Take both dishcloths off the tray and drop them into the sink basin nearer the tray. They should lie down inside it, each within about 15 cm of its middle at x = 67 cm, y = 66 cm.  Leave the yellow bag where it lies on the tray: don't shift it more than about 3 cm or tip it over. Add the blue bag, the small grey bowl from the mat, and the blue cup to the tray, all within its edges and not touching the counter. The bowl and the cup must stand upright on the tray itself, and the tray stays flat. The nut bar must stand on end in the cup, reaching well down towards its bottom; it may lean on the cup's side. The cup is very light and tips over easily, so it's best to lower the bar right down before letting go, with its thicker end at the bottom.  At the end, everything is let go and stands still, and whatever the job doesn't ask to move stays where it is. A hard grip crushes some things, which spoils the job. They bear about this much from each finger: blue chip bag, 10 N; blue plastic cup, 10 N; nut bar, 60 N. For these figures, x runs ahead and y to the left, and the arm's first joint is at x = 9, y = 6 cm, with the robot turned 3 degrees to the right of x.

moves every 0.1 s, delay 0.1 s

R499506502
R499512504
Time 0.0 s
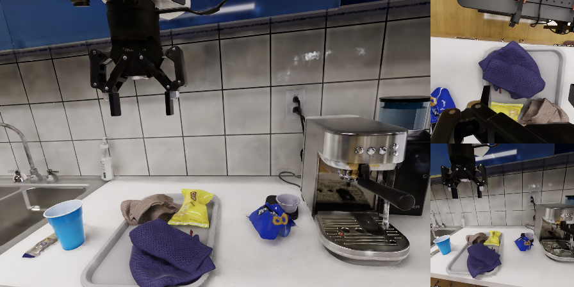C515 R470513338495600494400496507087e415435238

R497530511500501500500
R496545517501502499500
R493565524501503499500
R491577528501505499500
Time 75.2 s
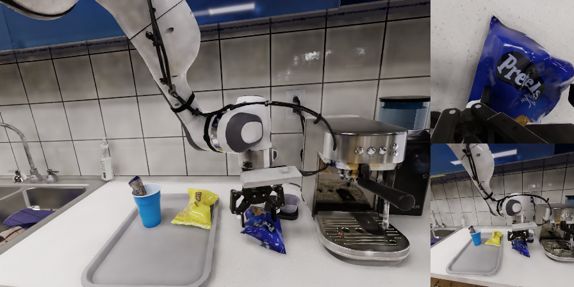C515 R524597378501600490401500485087e455458322

hold
R499494499
R499489499
R497476500500504499500
R494464499500507497500
R487454500499516494500
R480449500498523490500
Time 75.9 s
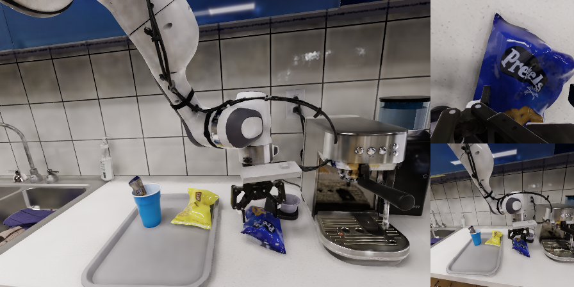C515 R525593380503600491401502490087e453457322

R474455500499523483500
R471464500500519476500
R470477501501512470500
R471487502502506466500
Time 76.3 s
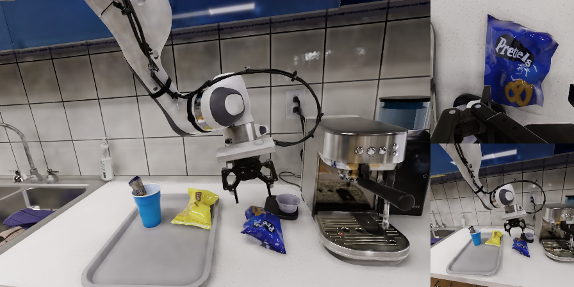C515 R522581384520597488403521510087e442451321

R474495502503501468500
R477500502503498471500
R485502499503498479500
R493503498502498485500
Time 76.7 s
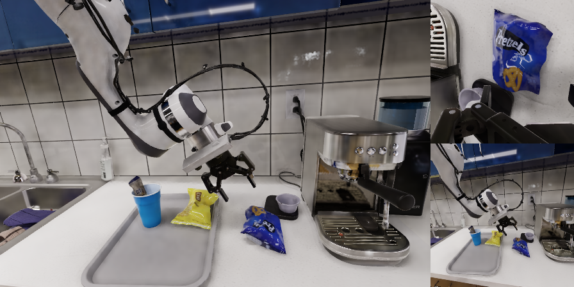C515 R514578388551585489415552512087e426449324

R499503496501498491500
R502501494501499495500
R502501494
R501500494
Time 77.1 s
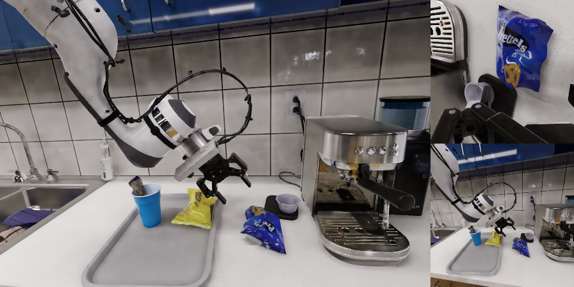C515 R513579388559580490421560512087e419452328

R499500494
R498500495
R497501495
R496501496
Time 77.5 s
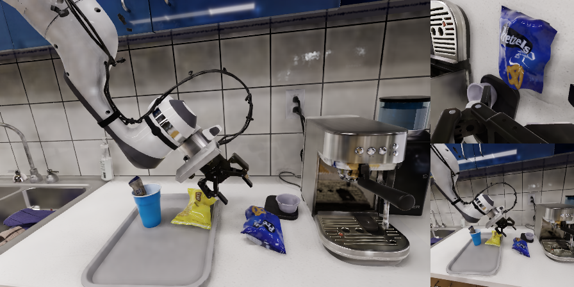C515 R514579388560579490422561512087e419452328

R497500497
R498498499
R499498500
R499497500
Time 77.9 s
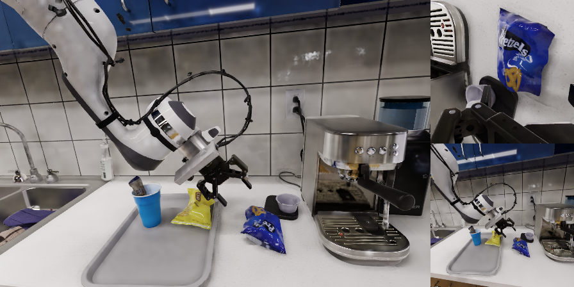C515 R514579387560579491422561512087e418452328

R499498500
R499498500
hold
hold
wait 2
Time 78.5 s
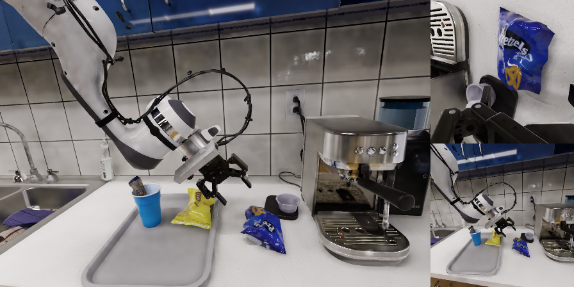C515 R513579387560580491421561512087e418451327

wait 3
R503505497
R505509495
R510520491
R515529488500501500500
R519537488
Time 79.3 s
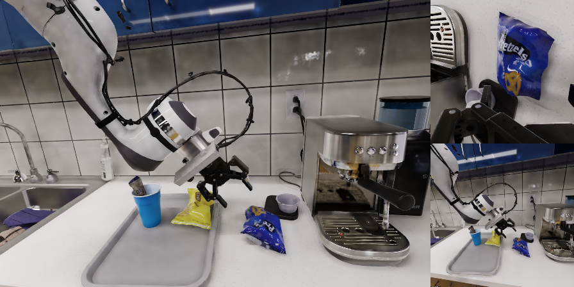C515 R514580384559580490421560512087e419452327

R520540489
R516533495
R515531499
R515527503
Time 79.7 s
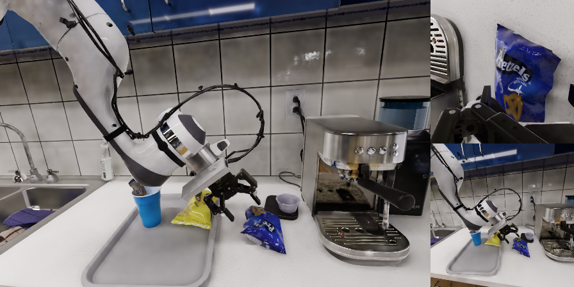C515 R518588379559580489421559513087e421456331

R514523506
R516521507
R515520508
R515519508
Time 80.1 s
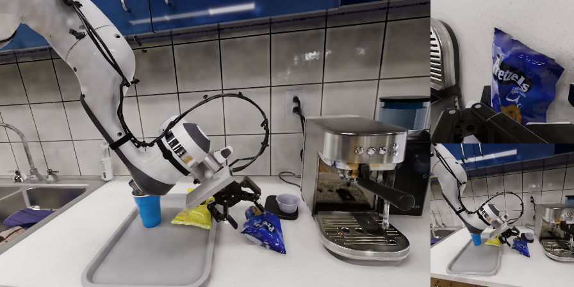C515 R520593378559580489421559512087e423460334

R514519508
R512518508
R511518508
R511518508
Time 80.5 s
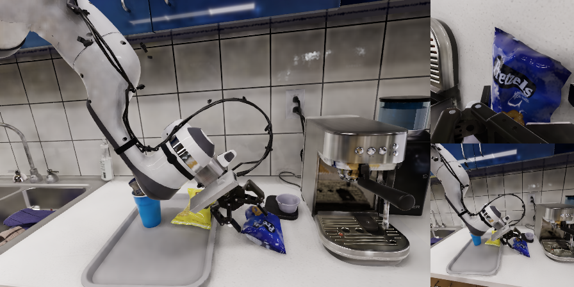C515 R522595378559580489421560512087e424462336

R510517508
R509515508
R508513508
R507512507501501499487
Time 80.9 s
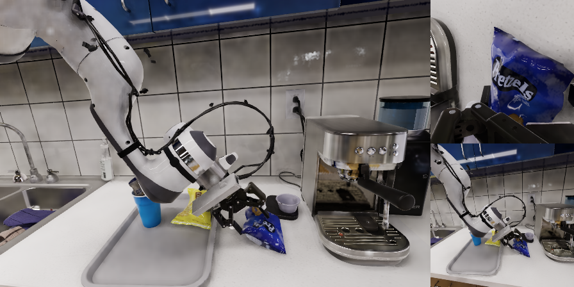C515 R523597378559580489421560512087e425464337

R506511507501501499487
R506510506501501499491
R504508504
R502506502
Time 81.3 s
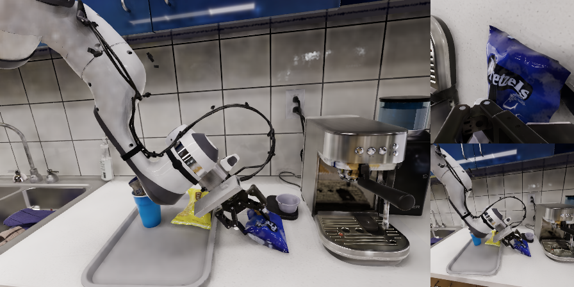C515 R525599379560580490421561513074e425466338

R500504501
R498503500
R498503499
R497502499
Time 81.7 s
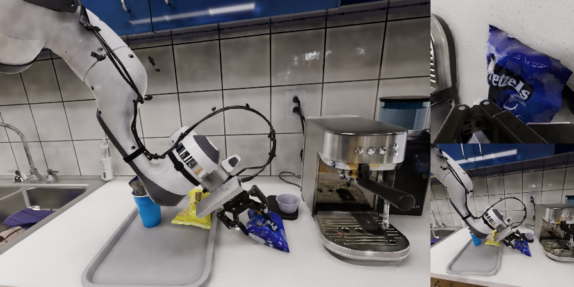C515 R526599380560579490422561513074e425467339

R497502499
R497502499
R497502499
R497502499
R497502499
R497502499
R497502499
R497502499
R497502499
R497496499
R497490499
R497475499
R497460499
R497455498
R497453495
R495462491
R493473487497499501500
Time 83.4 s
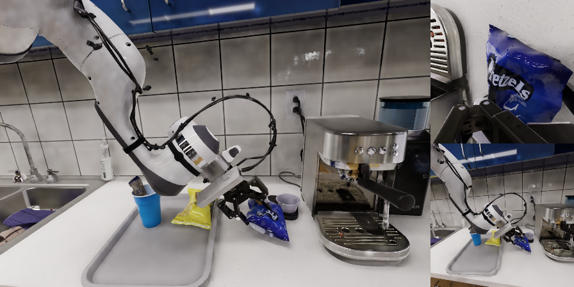C515 R527592383560579492422561516074e425463337

R493481486496499501500
R493485485496499501500
R494485487496499501500
R495485488496499501500
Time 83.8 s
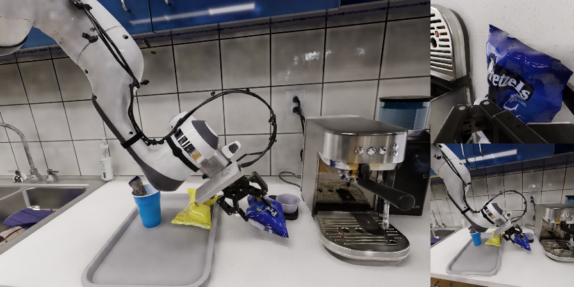C515 R526590382560580491422561516074e425460335

R495485491497499501500
R496487494
R498491497
R499496499
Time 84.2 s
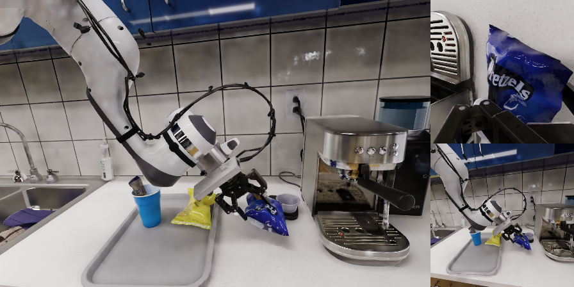C515 R525586380559580490421560513074e425457332

hold
R502502501
R502503502
R502502502
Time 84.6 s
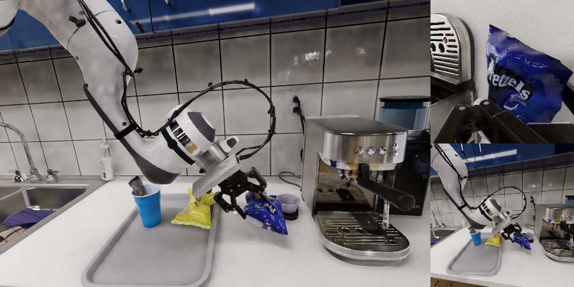C515 R525586379559580490421560513074e425456331

R502502502
R502502502
R502502502
R502502502
R502502502
R502502502
R502502503
R502501503
R502501503
R501500502
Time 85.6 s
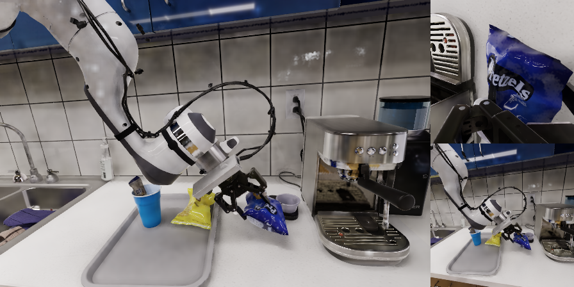C515 R525586379559580489421560513074e425457332

R501500502
hold
hold
hold
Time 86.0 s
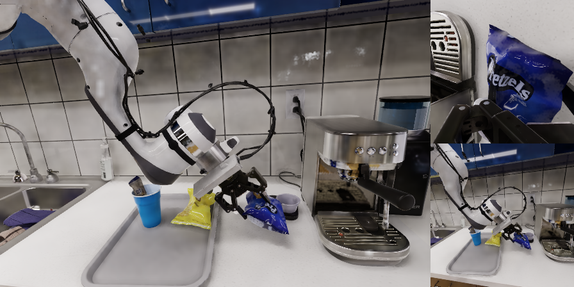C515 R525586380560580490421560513074e425457332

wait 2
R493500497
R487499495501499500500
R469496489500497500500
R452492482500495500500
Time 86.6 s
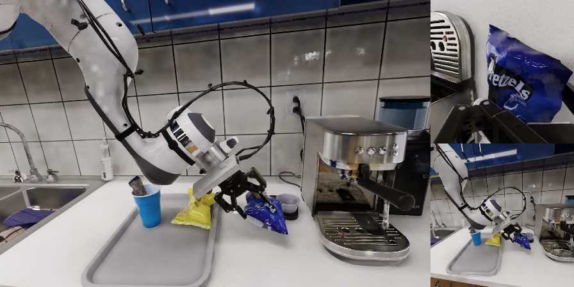C515 R524586380560580490422561513074e423457332

R434490475500494500500
R422488470501493502500
R415489467501492503500
R413491466501492504500
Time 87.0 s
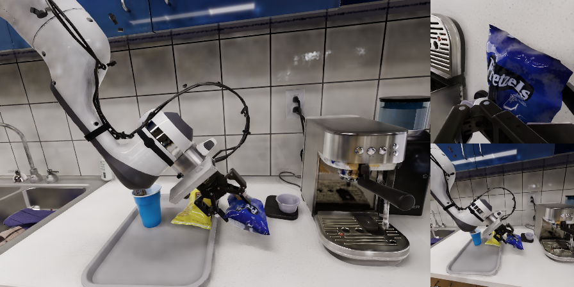C515 R509584377563577493423563507074e411453328

R413497466501492505500
R414501468501491505500
R418508471501491505500
R422512473500491504500
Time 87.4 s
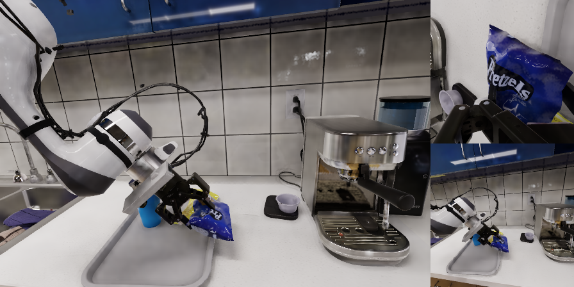C515 R485584370563578500422563500074e396448318

R440520477500493504500
R457525482500495503500
R479529487500497502500
R493532491
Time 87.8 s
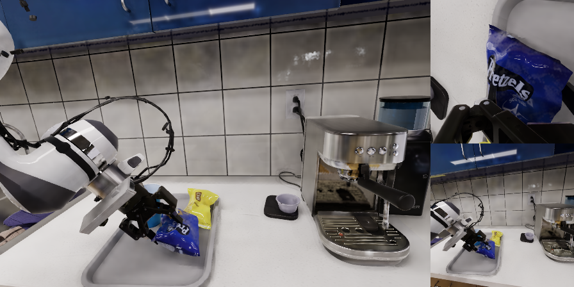C515 R466590366560580505421561494074e386449313

R500528494
R504523496
R504514500
R503507502
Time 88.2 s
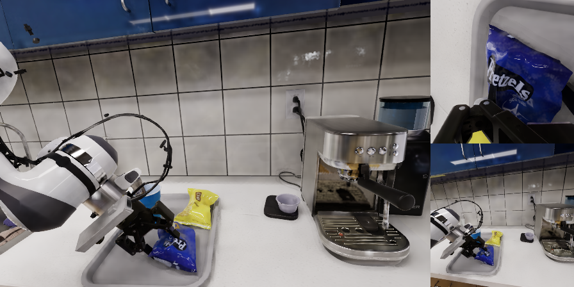C515 R465597363560580505420560493074e381455318

R501503503
R500501502
R499501501501501501512
R500501500501501501512
